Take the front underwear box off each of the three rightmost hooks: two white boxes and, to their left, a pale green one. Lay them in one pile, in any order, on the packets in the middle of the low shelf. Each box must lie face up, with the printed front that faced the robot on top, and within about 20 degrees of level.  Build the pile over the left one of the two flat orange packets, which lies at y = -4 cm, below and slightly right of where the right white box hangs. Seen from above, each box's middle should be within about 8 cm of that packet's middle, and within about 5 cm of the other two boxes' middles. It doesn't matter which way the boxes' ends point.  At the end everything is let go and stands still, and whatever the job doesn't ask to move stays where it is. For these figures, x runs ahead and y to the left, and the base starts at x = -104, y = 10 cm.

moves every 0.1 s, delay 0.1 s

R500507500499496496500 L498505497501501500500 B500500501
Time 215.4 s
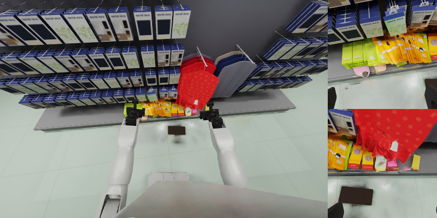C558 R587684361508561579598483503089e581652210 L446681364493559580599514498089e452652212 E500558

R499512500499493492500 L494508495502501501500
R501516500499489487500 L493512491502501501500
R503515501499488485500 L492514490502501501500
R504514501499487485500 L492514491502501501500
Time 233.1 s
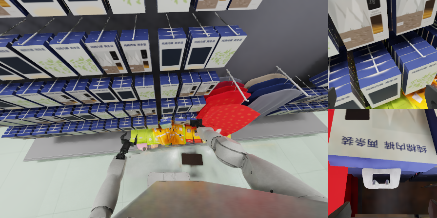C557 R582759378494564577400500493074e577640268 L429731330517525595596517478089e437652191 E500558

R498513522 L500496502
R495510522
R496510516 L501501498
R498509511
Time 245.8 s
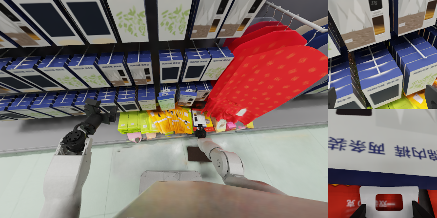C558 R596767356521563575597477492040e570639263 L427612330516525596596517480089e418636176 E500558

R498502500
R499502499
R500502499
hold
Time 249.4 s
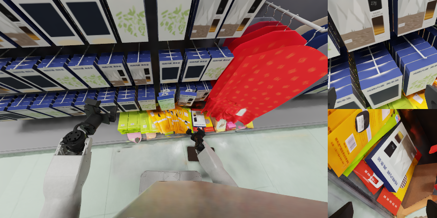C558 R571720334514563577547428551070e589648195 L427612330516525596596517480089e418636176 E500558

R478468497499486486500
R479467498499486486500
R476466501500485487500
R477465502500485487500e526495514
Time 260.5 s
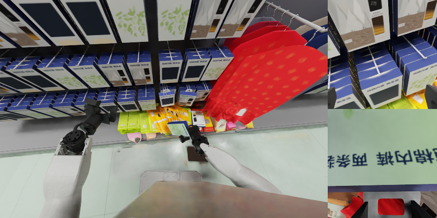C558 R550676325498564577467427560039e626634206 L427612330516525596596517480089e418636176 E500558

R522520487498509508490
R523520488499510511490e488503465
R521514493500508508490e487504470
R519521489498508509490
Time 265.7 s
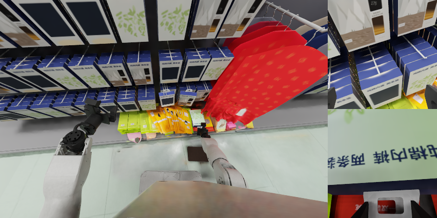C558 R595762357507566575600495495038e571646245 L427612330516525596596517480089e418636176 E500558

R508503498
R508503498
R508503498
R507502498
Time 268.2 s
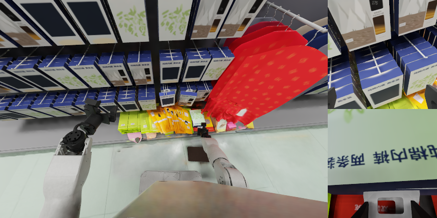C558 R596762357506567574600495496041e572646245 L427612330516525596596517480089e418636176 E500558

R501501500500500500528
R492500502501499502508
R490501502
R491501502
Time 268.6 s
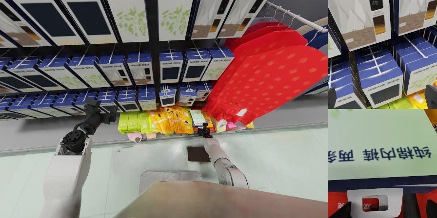C558 R600763356509568573600493495070e574646245 L427612330516525596596517480089e418636176 E500558

R493502501
R496492492
R497482484
R497478476500496496500
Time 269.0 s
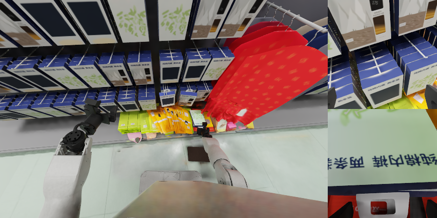C558 R598759357508567574600494495070e573647241 L427612330516525596596517480089e418636176 E500558

R496483469499493493500
R495482471498489489500
R496479477498487487500
R500475482499487485500
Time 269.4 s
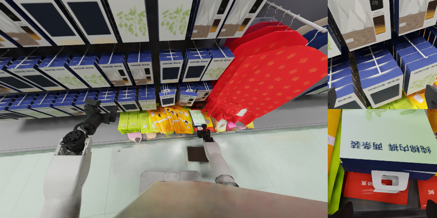C558 R594751347506567574598484507070e573651221 L427612330516525596596517480089e418636176 E500558

R502472486500487485500
R499473486500486485500
R496474487499486485500
R496476486499486486500
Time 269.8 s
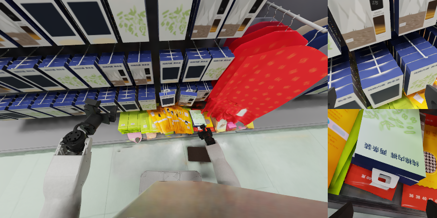C558 R593739343506566575590464525070e580651208 L427612330516525596596517480089e418636176 E500558

R496474488499486486500
R497473491499487485500
R496473492500487485500
R494472493500486485500e535491487
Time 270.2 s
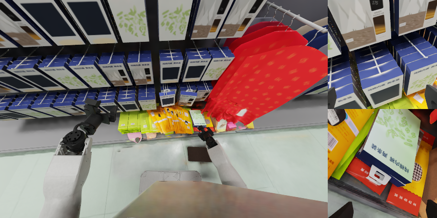C558 R589728339505566575574447542070e589648199 L427612330516525596596517480089e418636176 E500558

R494473493499486485500e537490490
R496472495499486485500
R495471497500486485500
R494471498501486485500
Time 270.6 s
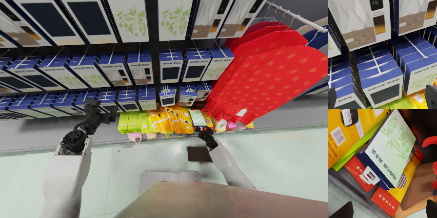C558 R585716337503566575552435555070e602644195 L427612330516525596596517480089e418636176 E500558

R492472498500486485500
R492473498500487485500
R493471500500486485500
R492470503500486485500
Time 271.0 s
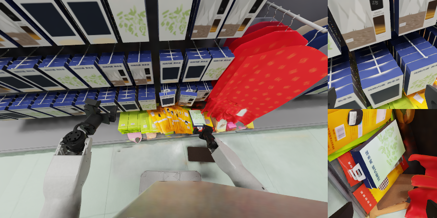C558 R580705335502566575526427563070e614639196 L427612330516525596596517480089e418636176 E500558

R493468505501486485500
R493468507502487485500
R492470505501487485500
R491470506501486485500
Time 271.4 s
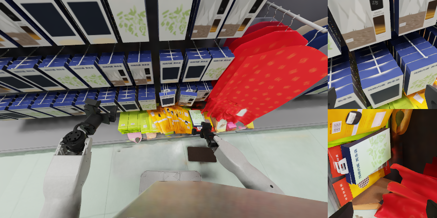C558 R575694336501566575498425566070e626634202 L427612330516525596596517480089e418636176 E500558

R491469508502486485500
R492468510502486485500
R491469509502487486500
R489470510502486486500
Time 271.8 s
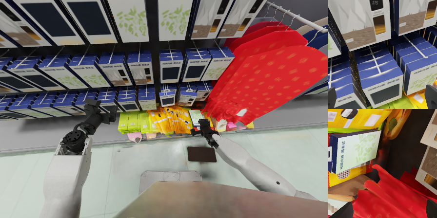C558 R570682337500565576470428562070e635628211 L427612330516525596596517480089e418636176 E500558

R489470510501486485500
R489470511501486485500
R489468513502487486500
R489470513502487486500
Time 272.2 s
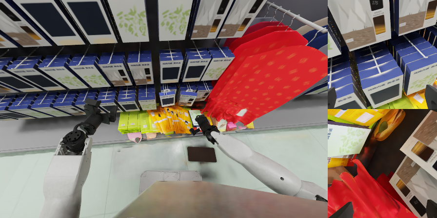C558 R565671340498565576445436554070e640623221 L427612330516525596596517480089e418636176 E500558

R488471512502486485500
R488472513502486485500
R489471515502487486500
R489471517502487486500
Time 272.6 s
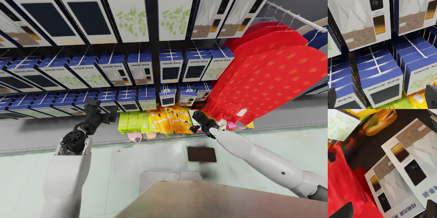C558 R559661344497565576423450540070e642620230 L427612330516525596596517480089e418636176 E500558

R488472517502486485500
R488473518502486485500
R488473520502487486500
R489475522503487486500
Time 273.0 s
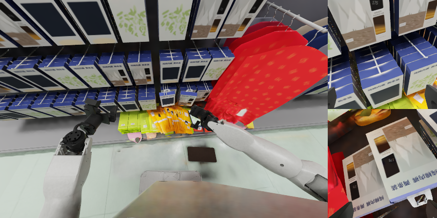C558 R554651349495565576408467523070e642617240 L427612330516525596596517480089e418636176 E500558

R489476523503487486500
R489480525502487486500
R490482528502487485500
R493487531502489487500
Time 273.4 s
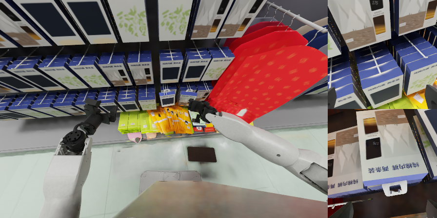C558 R549643357494564576401487504070e640614250 L427612330516525596596517480089e418636176 E500558

R495491529502491490500
R498496522501494493500
R499501516500497497500
R499505513
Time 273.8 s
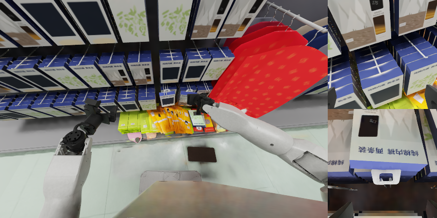C558 R548639367494563577400499492070e638612258 L427612330516525596596517480089e418636176 E500558

R499506511
R498506509
R498504509
R499503509
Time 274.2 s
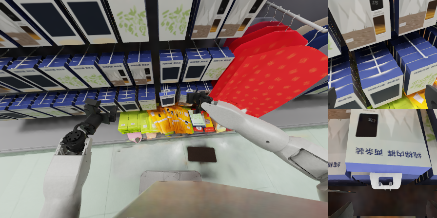C558 R547641371493564577400499492070e636612260 L427612330516525596596517480089e418636176 E500558

R499503508
R499504507
R499504505
R499503503
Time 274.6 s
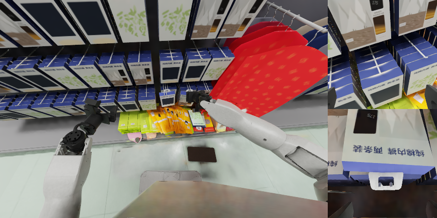C558 R547642374493564577400499492070e634612262 L427612330516525596596517480089e418636176 E500558

R500502501
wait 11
R500507510
R500511519
R500513524
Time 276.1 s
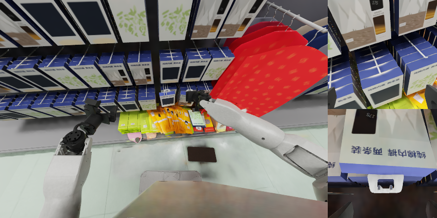C558 R547644376493564577400500492070e633613263 L427612330516525596596517480089e418636176 E500558

R499510521
R499507515
R498506512
R498506511
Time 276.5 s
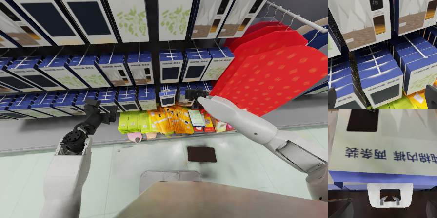C558 R548647384493564577400500492070e630613266 L427612330516525596596517480089e418636176 E500558

R497505511
R497504509
R498503508
R498502505
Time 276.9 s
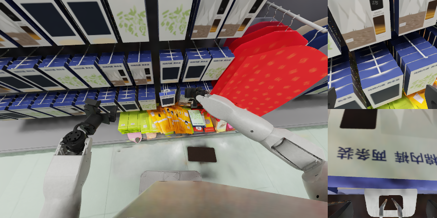C558 R547649388493564577400500492070e628614268 L427612330516525596596517480089e418636176 E500558

R498503505
R498503506
R498504506
R498502503501500500460
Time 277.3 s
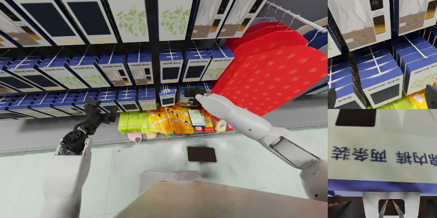C558 R547650390494564577400500492070e627614269 L427612330516525596596517480089e418636176 E500558

R498501501501500500460
R499501499500500500460
R499501499500500500468
R499501500500500500469
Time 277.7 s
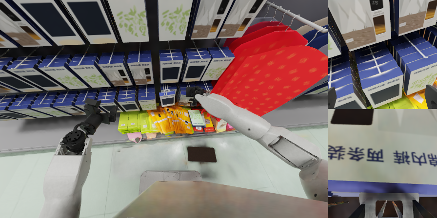C558 R547650390494564577400500491042e626614270 L427612330516525596596517480089e418636176 E500558

R499502500500500500470
R499502499500500500470
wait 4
R500499498
R500496495
R501495490
R501495486
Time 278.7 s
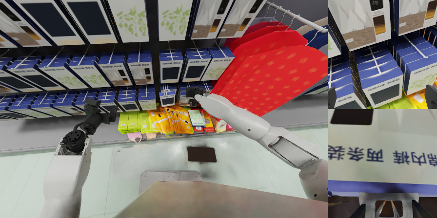C558 R546650389494564577400501492041e627614269 L427612330516525596596517480089e418636176 E500558

R501495477
R502496469
R508499465500504505490
R515500468500508508490
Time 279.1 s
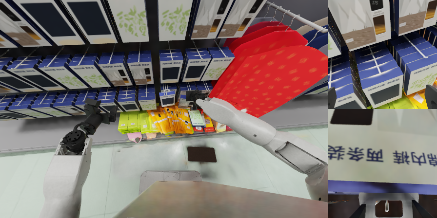C558 R545648378493565576400499491041e631614264 L427612330516525596596517480089e418636176 E500558

R518503469500512511490
R517506468500513513490
R515508467500514515490
R516511467500514515490
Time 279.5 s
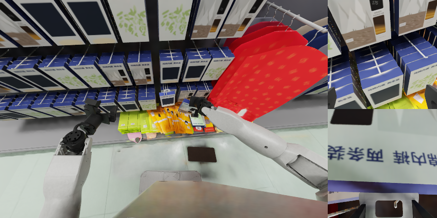C558 R551649366495564577402483508041e636617252 L427612330516525596596517480089e418636176 E500558

R517513468500514515490
R517514468500514515490
R517514470500514515490
R516515470500513514490
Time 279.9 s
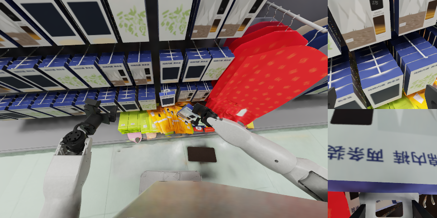C558 R558654354497563577412462527041e640619239 L427612330516525596596517480089e418636176 E500558

R516517471500513515490
R516517471501513515490
R517518473501514515490
R517520473500514515490
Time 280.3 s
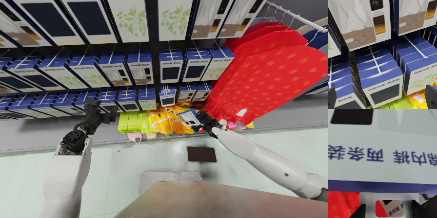C558 R564661343499563578428445543041e643620225 L427612330516525596596517480089e418636176 E500558

R516521474501513515490
R516521475501513514490
R517524475501514514490
R517524477501514515490
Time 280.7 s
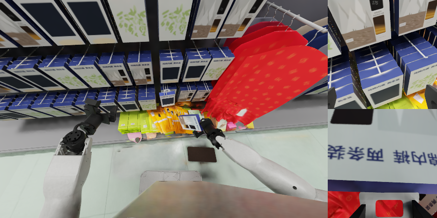C558 R571669333501563578451432555041e644620212 L427612330516525596596517480089e418636176 E500558

R517526479501514515490
R515528480501514515490
R515530482501514515490
R515530484501514515490
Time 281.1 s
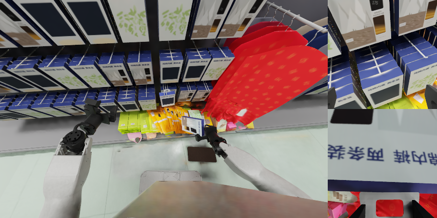C558 R578679325502562579478424561041e641622198 L427612330516525596596517480089e418636176 E500558

R515531487501514515490
R514532489502514515490
R513533493502514515490e462520470
R511534495502513516490
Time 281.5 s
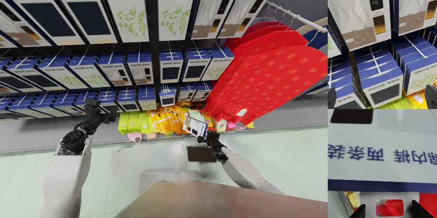C558 R584691320505562579507421561041e631627186 L427612330516525596596517480089e418636176 E500558

R510533500502514516490
R510533504502514516490
R510531510503514515490
R510529514504514515490
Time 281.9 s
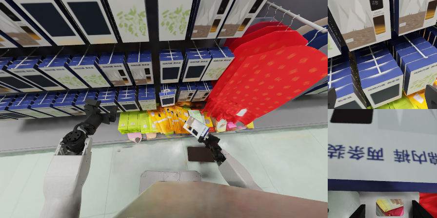C558 R589706319507562578535426557041e616635180 L427612330516525596596517480089e418636176 E500558

R508528518503514515490
R507526521504514516490
R506525525504514516490
R505524527504514515490
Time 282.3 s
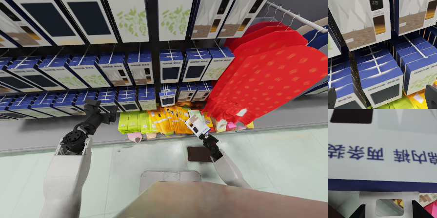C558 R592719324508563578561435546041e601642183 L427612330516525596596517480089e418636176 E500558

R503523529504514515490
R502520531505514515490
R502519532505514515490
R502519533505514515490
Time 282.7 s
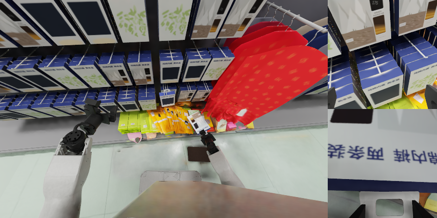C558 R593731332510562577581449530041e588648193 L427612330516525596596517480089e418636176 E500558

R501518534505514516490
R501516535505514516490
R500515537505514515490
R500515538505514515490
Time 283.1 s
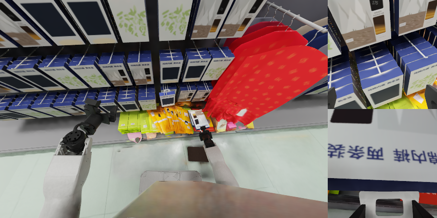C558 R594740342512562577594468511041e577651207 L427612330516525596596517480089e418636176 E500558

R498513538505512514490
R498510536505510511490
R500505527504507507490
R502507516503503503490
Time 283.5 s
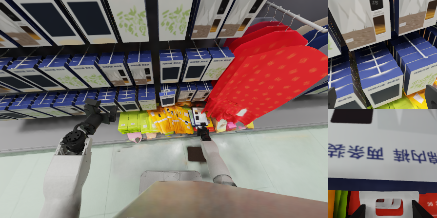C558 R592747353513562578599485496041e570651223 L427612330516525596596517480089e418636176 E500558

R503511508
R505514503
R505512502
R505503506
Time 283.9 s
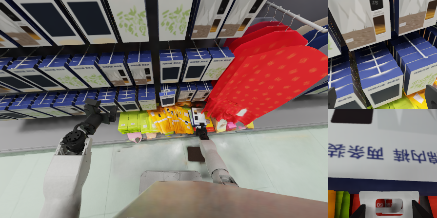C558 R591754354512562578599487495041e569650230 L427612330516525596596517480089e418636176 E500558

R505499508
R505500508e508500508
R505503506e508499509
R507505504
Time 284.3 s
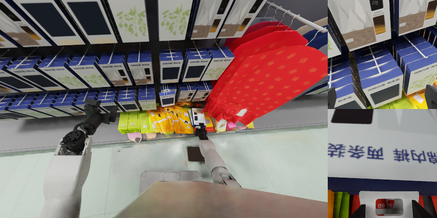C558 R591756355513561578599487494041e569649233 L427612330516525596596517480089e418636176 E500558

R506506503
R505503503
R504501503
R504500502
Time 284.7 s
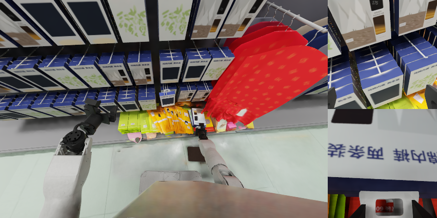C558 R591757356513560579599487493041e570649236 L427612330516525596596517480089e418636176 E500558

R504499502
R503499502
R503500502
R503500502
R503499502
R502500500
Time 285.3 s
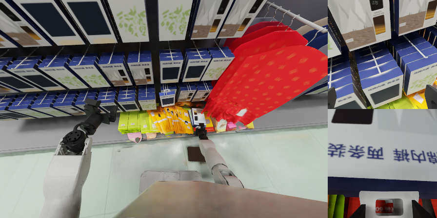C558 R592757356513560579599487494041e570649236 L427612330516525596596517480089e418636176 E500558

hold
R501502500
R501502500
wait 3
R500502499500500500531
